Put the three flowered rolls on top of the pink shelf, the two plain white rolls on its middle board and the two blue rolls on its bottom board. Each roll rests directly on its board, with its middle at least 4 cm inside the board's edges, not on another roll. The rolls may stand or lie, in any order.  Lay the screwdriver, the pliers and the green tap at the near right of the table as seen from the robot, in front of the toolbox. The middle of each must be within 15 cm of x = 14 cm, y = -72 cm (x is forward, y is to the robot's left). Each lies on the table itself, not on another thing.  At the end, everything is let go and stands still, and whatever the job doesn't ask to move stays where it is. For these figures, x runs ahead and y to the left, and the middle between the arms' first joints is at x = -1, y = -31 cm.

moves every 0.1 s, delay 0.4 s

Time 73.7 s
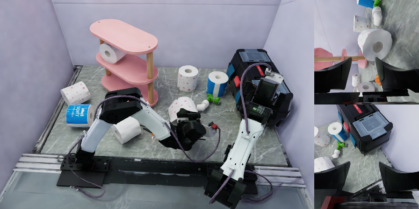C544 R604662420545540580587502450087 L537695435526519595519595476070

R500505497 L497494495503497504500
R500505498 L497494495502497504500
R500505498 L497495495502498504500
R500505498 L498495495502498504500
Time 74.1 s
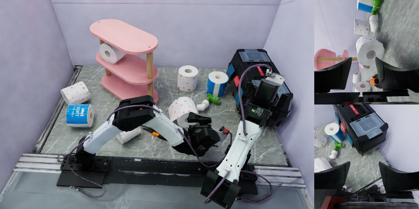C544 R605661419548539579586500448087 L545698433522515597518596481070

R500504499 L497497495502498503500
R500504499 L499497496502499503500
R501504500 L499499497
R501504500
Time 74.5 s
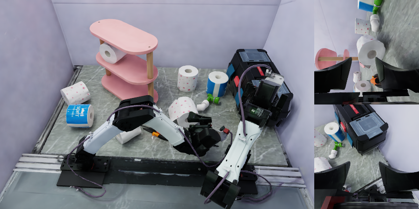C544 R605661418548539579586499449087 L545697433520514597518597482070

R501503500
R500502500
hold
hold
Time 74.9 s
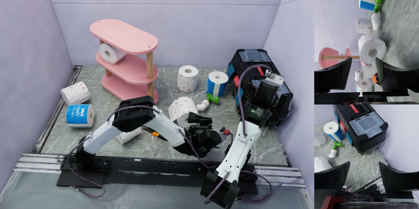C544 R605662418548540578586498449087 L545696431519513597516597484070

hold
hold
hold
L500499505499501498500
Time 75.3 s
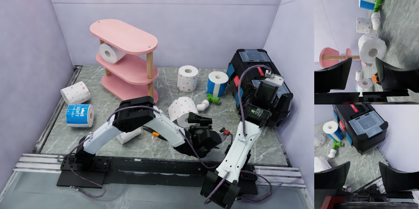C544 R605662418548540578586498448087 L545696431518513597515598484070

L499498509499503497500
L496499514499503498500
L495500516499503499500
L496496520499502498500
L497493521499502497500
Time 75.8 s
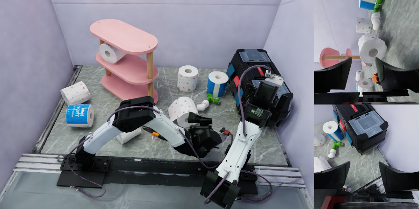C544 R605662418548540578586498448087 L545696431519512597515598485070

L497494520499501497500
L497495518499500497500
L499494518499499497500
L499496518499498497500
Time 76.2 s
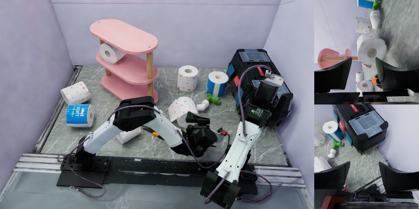C544 R605662418548540578586498448087 L543698435519513597513598485070

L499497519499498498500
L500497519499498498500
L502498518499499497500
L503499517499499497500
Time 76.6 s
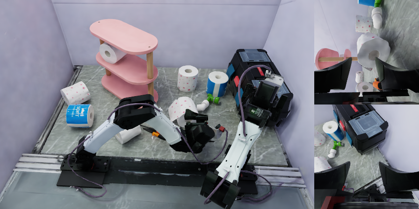C544 R605662418548540578586498448087 L541698439517512598514598485070

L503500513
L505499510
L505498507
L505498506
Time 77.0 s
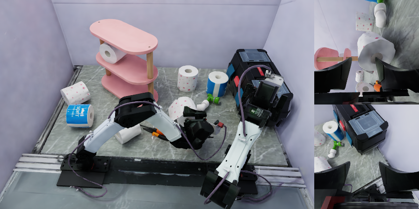C544 R605662418548540578586498448087 L540698443514512598515598486070

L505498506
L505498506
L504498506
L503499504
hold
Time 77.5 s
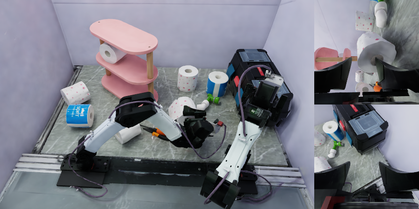C544 R605662418548540578586498448087 L540698445513512598515598486070

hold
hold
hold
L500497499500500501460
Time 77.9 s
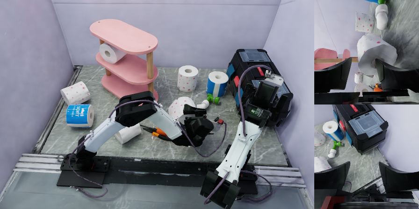C544 R605662418548540578586498448087 L541698446514513598517597485070

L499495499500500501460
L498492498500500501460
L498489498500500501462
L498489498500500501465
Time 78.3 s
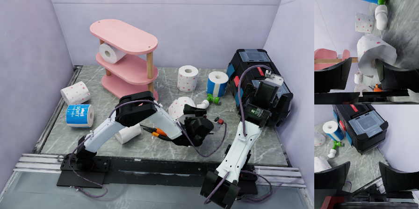C544 R605662418548540578586498448087 L541698446515513598517597485064

L498490498500500501467
L497483498500500501467
L497477498500500502467
L497471498500500501490
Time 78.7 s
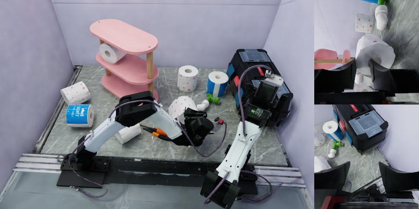C544 R605662418548540578586498448087 L541698446515513598516598485033

L498465498500500499490
L498465498
L498467499501499496490
L498470499501499496490
L498473499501499496490
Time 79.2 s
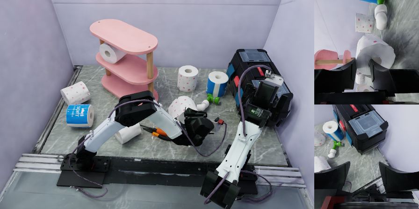C544 R605662418548540578586498448087 L541698446515514598513598484033

L498474498501499496490
L498474499501499496490
L498475499501499496490
L498481499501499496490
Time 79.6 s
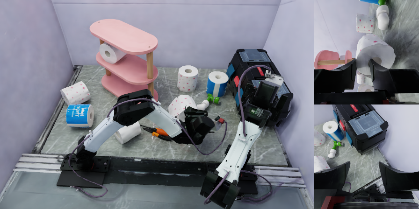C544 R605662418548540578586498448087 L541695446515514598513598484033

L499491499
L498501499
L498506499
L498506499
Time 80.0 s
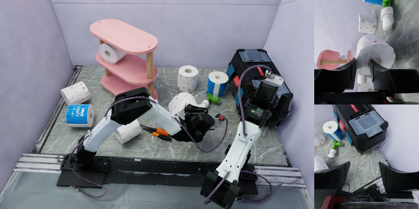C544 R605662418548540578586498448087 L541690446516514598515598484033

L498506499
L498506500
L499506500
L499506500
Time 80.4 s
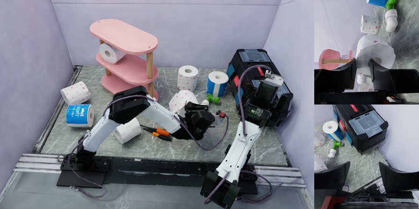C544 R605662418548540578586498448087 L541687446516513598517597484032

L499506500
L500506500
L500506500
L499497498
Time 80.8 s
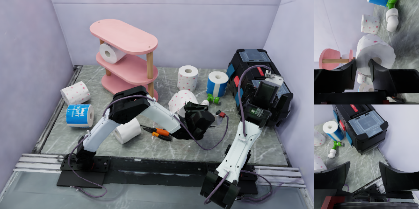C544 R605662418548540578586498448087 L541687446515513598517597485032

L499488497499502500490
L495464492499505496490
L492439487500508490490
L487412482500512484490
L486394479501515479490
L483392481501517479490
L481401485502518482490
L479411491503518486490
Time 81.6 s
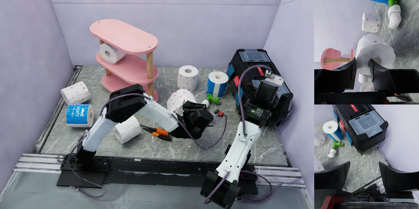C544 R605662418548540578586498448087 L538682445516513598518597484032

L478416494505518489490
L475418499507517491490
L474417503508517492490
L470418512510514493490
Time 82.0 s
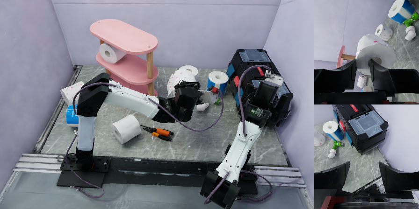C544 R605662418548540578586498448087 L531649440529505596539590483032

L468417518511512494490
L467415523513509495490
L466413525513508495490
L462417532513504496490
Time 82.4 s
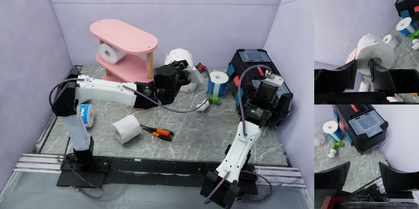C544 R605662418548540578586498448087 L521624440539496592549585483032

L460423537512501498490
L457435545510497499490
L456446550508494500490
L458463556506492501490
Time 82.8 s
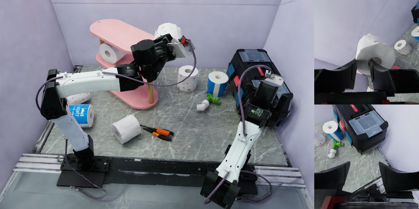C544 R605662418548540578586498448087 L508603449539486591555583490032

L462478562503490502490
L466494562500490502490
L467499560498491500490
L466502552499492498490
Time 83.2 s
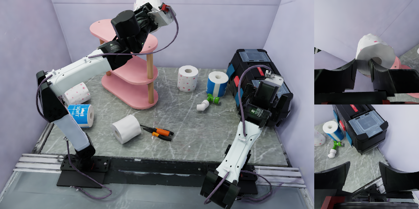C544 R605662418548540578586498448087 L489583465524477594560580504032

L465501547500493496490
L465502541501494495490
L467502539501494494490
L467505538501495494490
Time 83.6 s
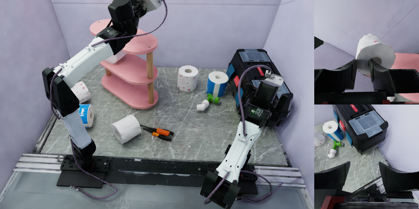C544 R605662418548540578586498448087 L473583486505480598556582514032

L467506537502495493490
L467509536503496494490
L467509535504497494490
L475507532505500495490
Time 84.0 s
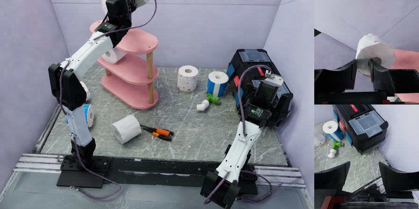C544 R605662418548540578586498448087 L459588500489484598556581519032

L481504529507502495490
L491503521509505496490
L498504515509506497490
L503507510509506498490
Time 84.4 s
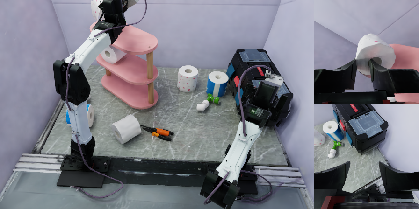C544 R605662418548540578586498448087 L445597512476490597556580522032

L505506507508506499490
L504502504509506498490
L503498502509506498490
L502497500508506498490
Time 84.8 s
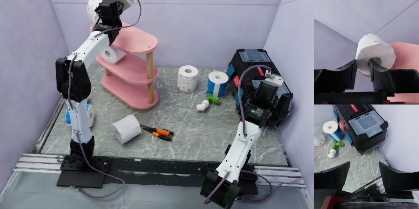C544 R605662418548540578586498448087 L440604518473491596556579524032

L503500499505506499490
L503500499503506500490
L504500500501505501490
L504499500501505501533
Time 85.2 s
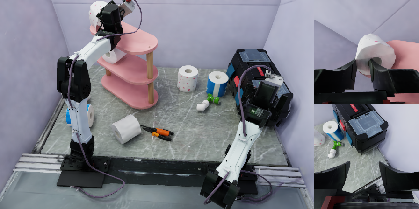C544 R605662418548540578586498448087 L440610520473489596557578525031

L503498500500505501533
L503498500500505501531
L503496500501505501500
L503495500501505501500
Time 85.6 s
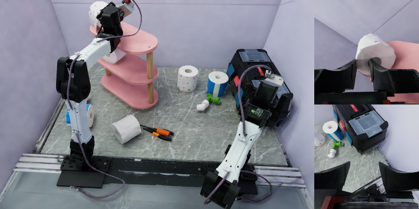C544 R605662418548540578586498448087 L440610520473487595558577527032

L503496500501505501500
L503496499501505501500
L502496499501504500500
L501494498
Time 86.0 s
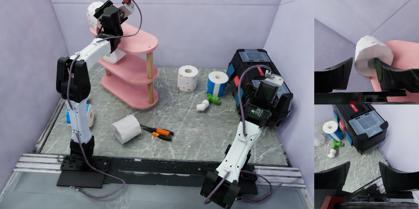C544 R605662418548540578586498448087 L440611520473487596558577526063

L500494497
L500496498
hold
hold
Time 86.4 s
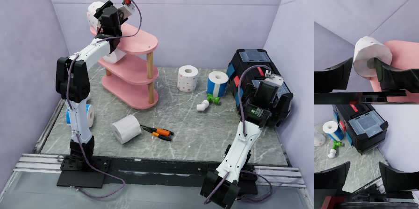C544 R605662418548540578586498448087 L441611520477487597558578524063

hold
hold
L500501497
L501500493500500500500
